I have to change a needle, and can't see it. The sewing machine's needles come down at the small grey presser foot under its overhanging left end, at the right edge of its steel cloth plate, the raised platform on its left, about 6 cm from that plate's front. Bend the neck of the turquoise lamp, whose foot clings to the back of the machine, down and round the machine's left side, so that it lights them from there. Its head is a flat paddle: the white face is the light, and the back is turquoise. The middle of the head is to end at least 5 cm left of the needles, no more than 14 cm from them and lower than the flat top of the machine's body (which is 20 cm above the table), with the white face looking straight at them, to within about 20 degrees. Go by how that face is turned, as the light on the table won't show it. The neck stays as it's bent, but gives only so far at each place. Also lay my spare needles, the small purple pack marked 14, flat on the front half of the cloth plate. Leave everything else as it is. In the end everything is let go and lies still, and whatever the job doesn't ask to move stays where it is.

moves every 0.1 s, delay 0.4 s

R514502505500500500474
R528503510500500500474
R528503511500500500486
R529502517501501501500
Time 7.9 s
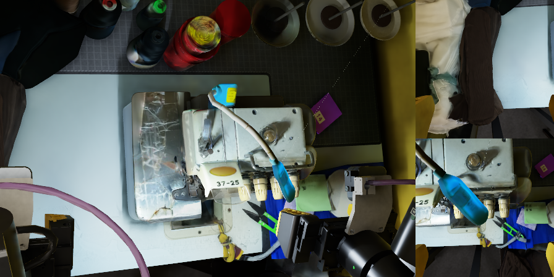C567 R606662251498588548600499507093 L504665247498589546600499507093

R528498521503502502500
R532496524504505502500
R536499527503508502500
R534500528502509502500
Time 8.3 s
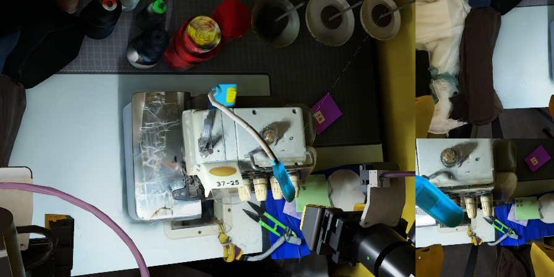C567 R614666252501590543600498503067 L504665247498589546600499507093

R534501530502511502500
R523498521503508501500
R524501522503510501500
R527502524502512501500
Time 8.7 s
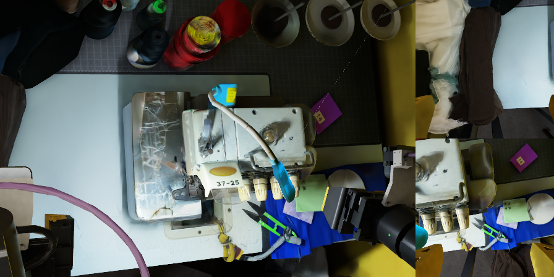C567 R625668258503591541600499495067 L504665247498589546600499507093

R535505530501516501500
R528505523501513501500
R526508523500514500500
R526507524500515500500
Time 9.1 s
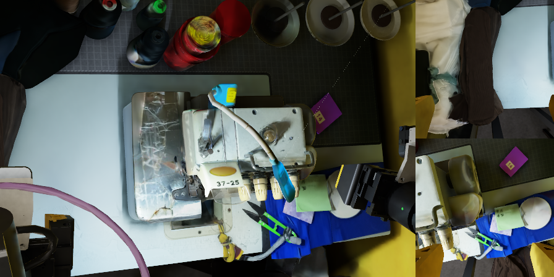C567 R632671265504592540599501488067 L504665247498589546600499507093

R531509532500517499500
R524509523500513500500
R522515521499514500500
R522516522499515500500
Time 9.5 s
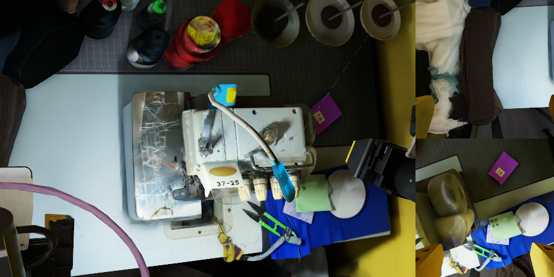C567 R640675273506593537597503477067 L504665247498589546600499507093

R526518529499517500500
R525527530498518500500
R521534525497519501500
R518536521497519501500
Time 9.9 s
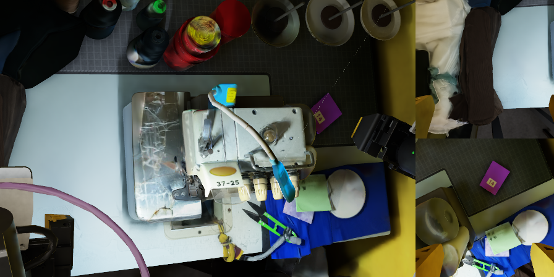C567 R646680281510593534594503466067 L504665247498589546600499507093

R516534521498519500500
R513535522499519499500
R510538521499518499500
R507526516500514498500
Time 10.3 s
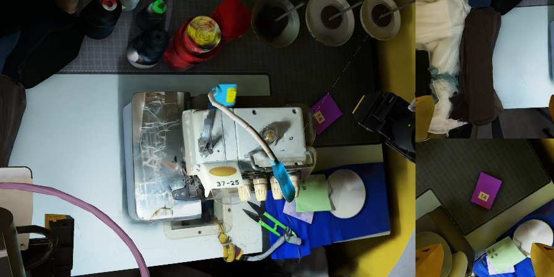C567 R652690289513595529588503452067 L504665247498589546600499507093

R506530512500514498500
R504535508498515499500
R503540507497515500500
R502535508498513500500
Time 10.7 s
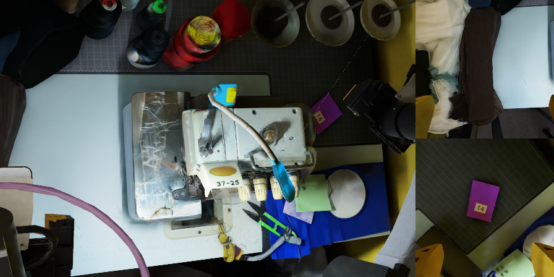C567 R655701294516596524580502439067 L504665247498589546600499507093

R501533506498510499500
R501529504498508499500
R501525503498506499500
R501522503498505499500
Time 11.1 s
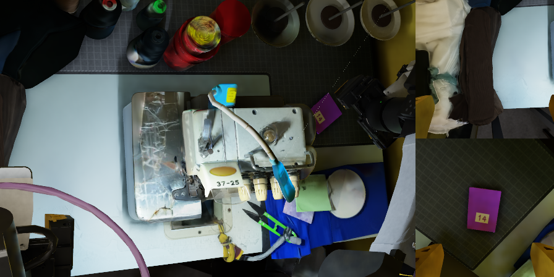C567 R656710297518596521572502431067 L504665247498589546600499507093

R501521502498504499500
R500522501498504499500
R499522501497504499500
R499520501497504499500
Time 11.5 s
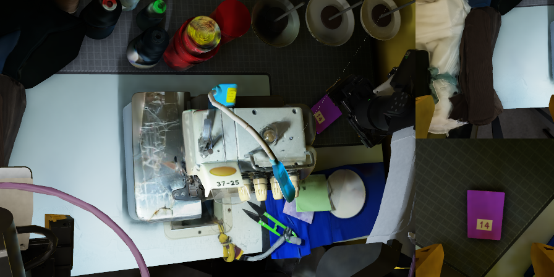C567 R656716297519596520568502427067 L504665247498589546600499507093

R499518502498503499500
R500516500498503499500
R500514499497503499500
R500511499497503499500
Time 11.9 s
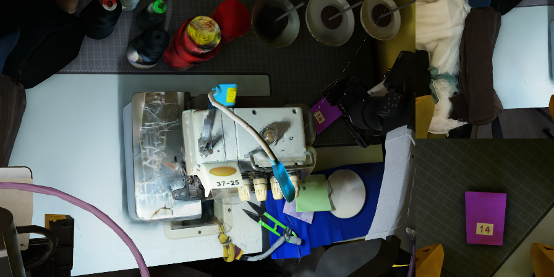C567 R656719298519596519567502425067 L504665247498589546600499507093

R500510500498502499500
R500510500498502499500
R500510499497502499500
R499510498497502499500
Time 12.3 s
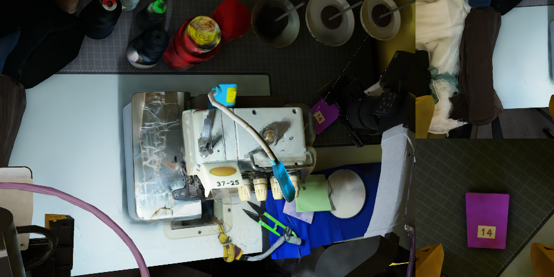C567 R655721298519596519566502425067 L504665247498589546600499507093

R500508498
R500503498
hold
hold
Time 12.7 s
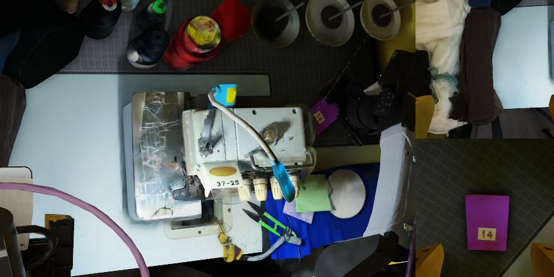C567 R655722298520596518565501424067 L504665247498589546600499507093

hold
hold
hold
hold
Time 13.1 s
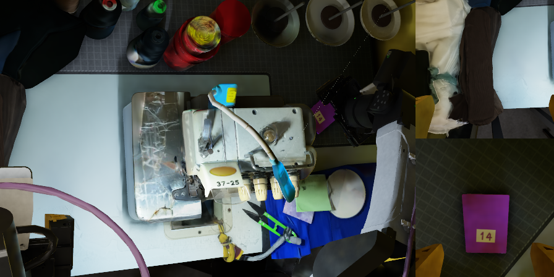C567 R655724298521596517564499423067 L504665247498589546600499507093

hold
R500511501
R500525502
R500531502
R501530504
R502523507
R503519507
R502512507
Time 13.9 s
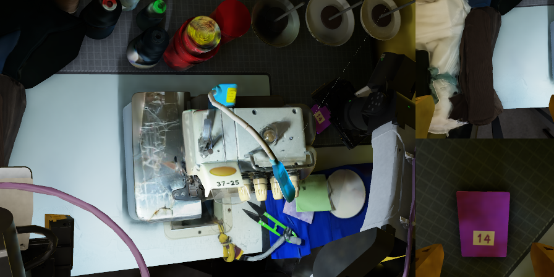C567 R655728297520597515564498423067 L504665247498589546600499507093

R502507505
R501505504
R500504502
R500504501500500501495
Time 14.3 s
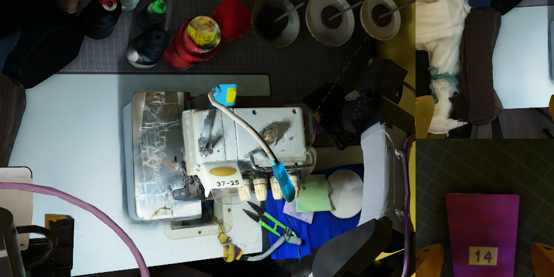C567 R655735297521597515564498423067 L504665247498589546600499507093

R500505501500500501495
R500504501500500501492
R500503501500500501492
R500500501501500500492
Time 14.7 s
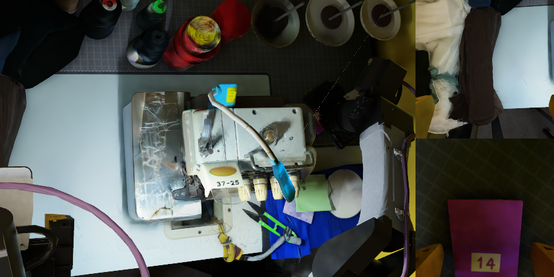C567 R655736298521596517564499423066 L504665247498589546600499507093

R500500501500500500492
R500500501500500500492
R500500500500500500492
R500500500500500500492
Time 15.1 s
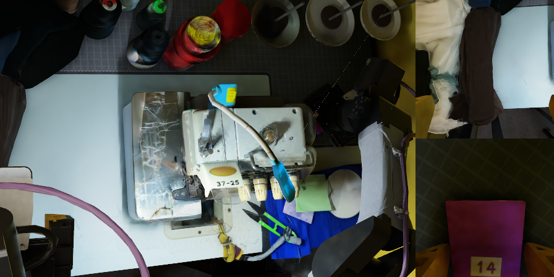C567 R655737298521596516564499423055 L504665247498589546600499507093

R499500500500500500492
R500500500500500500495
R500500500500500500495
R500495500500500500506
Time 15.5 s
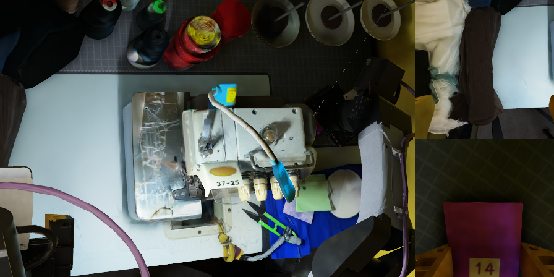C567 R655737298521596517564499423047 L504665247498589546600499507093

R500490500
R500479500
R500468500
R500470500
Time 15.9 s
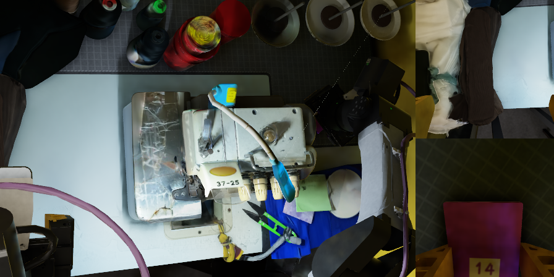C567 R655737298521596517564499423046 L504665247498589546600499507093

R499477498
R498485495
R498486496
R499485498
R499485499
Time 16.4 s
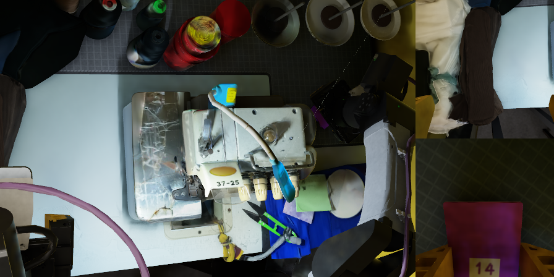C567 R656733300522596518564500423046 L504665247498589546600499507093

R499486500
R500487500
R500489501
R500489501
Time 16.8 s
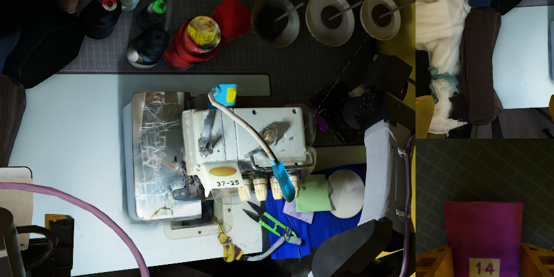C567 R656732299521596516564499423046 L504665247498589546600499507093

R501490502
R501491502
R501492502
R501496501
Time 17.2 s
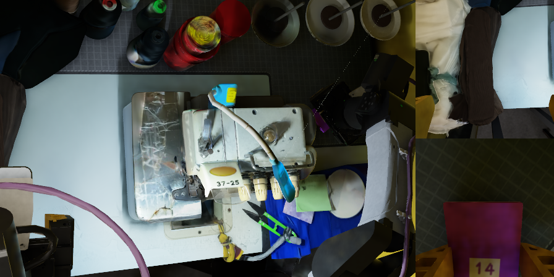C567 R655732298520597515564498423046 L504665247498589546600499507093

hold
hold
hold
R504492487501496500500
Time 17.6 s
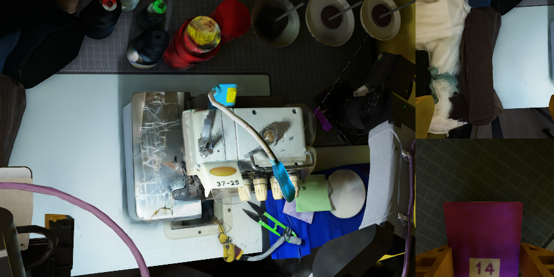C567 R655729298521596517564499423046 L504665247498589546600499507093

R508483473502493500500
R508478462502489500500
R511475463504488499500
R511480467505487499500
R503488468504485499500
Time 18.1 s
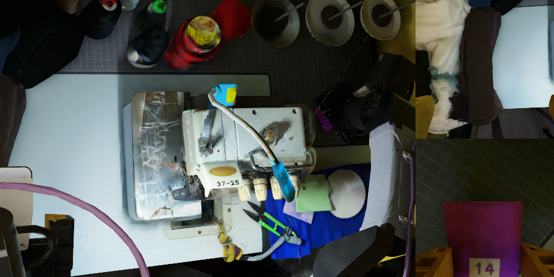C567 R655728296521596516565499424046 L504665247498589546600499507093

R497493467504484500500
R495493466504484500500
R497495479504487500500
R494496481505487500500
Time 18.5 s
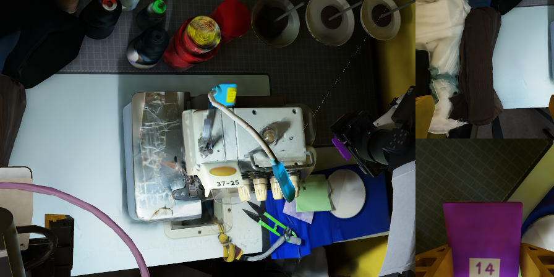C567 R658717282522596520570499429046 L504665247498589546600499507093

R489499478505486500500
R483502468504486501500
R489500478504488500500
R486500481505488500500
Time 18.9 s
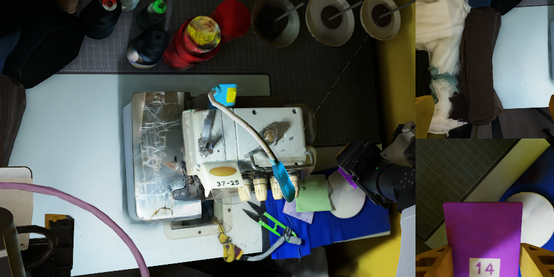C567 R657711270520595524577500436046 L504665247498589546600499507093

R481504481504487500500
R474508472503486501500
R481506481503489501500
R479505484504488501500
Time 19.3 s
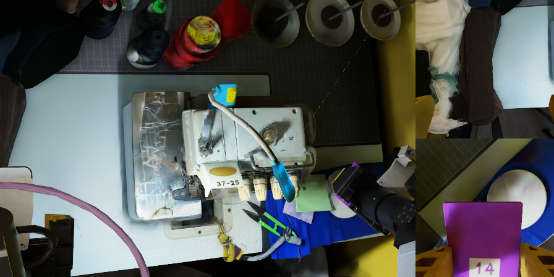C567 R653708260519594528583500444046 L504665247498589546600499507093

R474507483504487501500
R466510476503486502500
R474507484503489501500
R472506488503489501500
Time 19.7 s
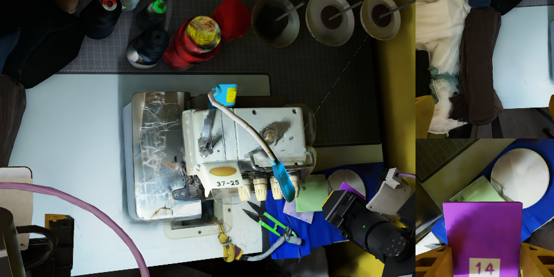C567 R647707251517593531587500451047 L504665247498589546600499507093

R465510486502488503500
R456513482501486504500
R464511487501488504500
R463510489500488504500
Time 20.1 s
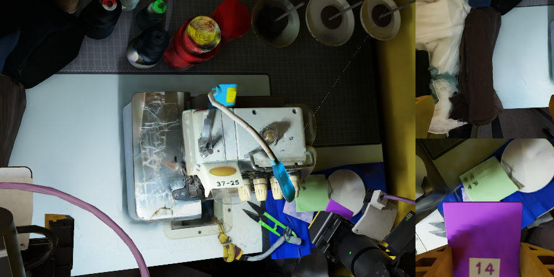C567 R640705244517592537591500459047 L504665247498589546600499507093

R460512489499488504500
R452513486499486504500
R463512488498490504500
R464513490498492504500
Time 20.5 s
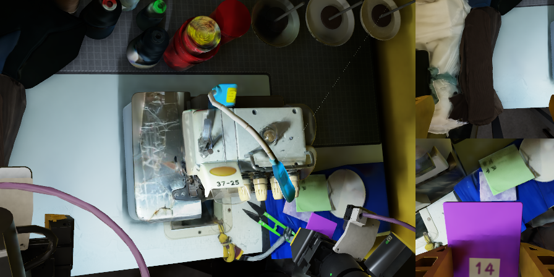C567 R630704239515590542594500467047 L504665247498589546600499507093

R461514491497493504500
R455515489497492503500
R456512489497493502500
R459512491497495501500
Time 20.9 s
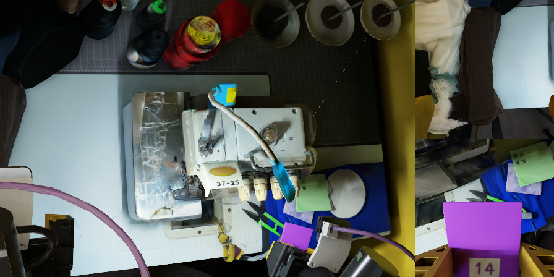C567 R618703235510588547598500480047 L504665247498589546600499507093

R469513493496498500500
R470514495496499499500
R470513496497499499500
R473513497497499498500
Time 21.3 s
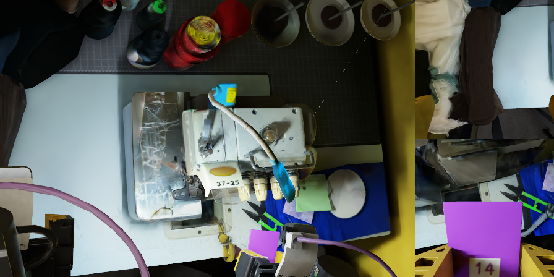C567 R603703233501587550600502495047 L504665247498589546600499507093

R473512500498500498500
R471512503498500497500
R467511506499499497500
R465509514499502497500
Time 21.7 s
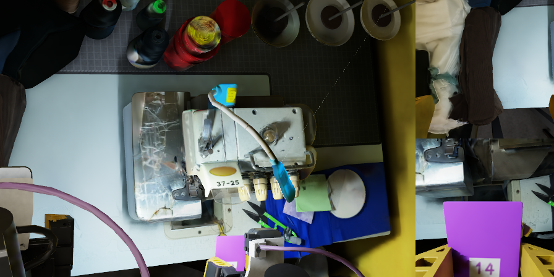C567 R589703231495586550600503505047 L504665247498589546600499507093

R464503522502505499500
R460498529504506501500
R470496527506506502500
R479498535506505502500
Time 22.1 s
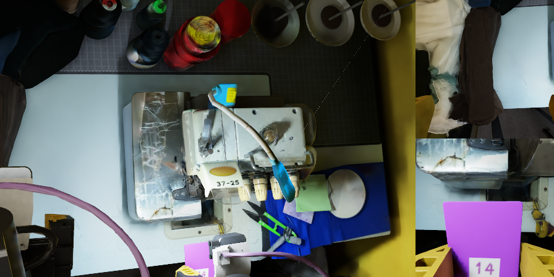C567 R578705229493588547599501513047 L504665247498589546600499507093

R485500544505505501500
R486503545504503500500
R490505546504501500500
R493506541504499501500
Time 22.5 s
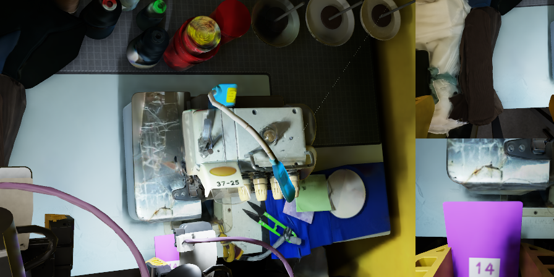C567 R568706233495589545599499512047 L504665247498589546600499507093

R494506538504498501500
R492505530503497501500
R491506525502496501500
R492507523502496502500
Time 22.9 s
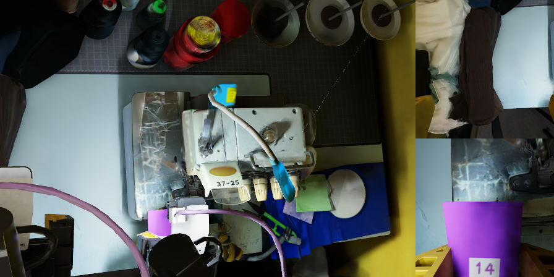C567 R565707243498588547600499507047 L504665247498589546600499507093

R493509522501497502500
R493510521501497501500
R492509519501497501500
R493509519501497502500
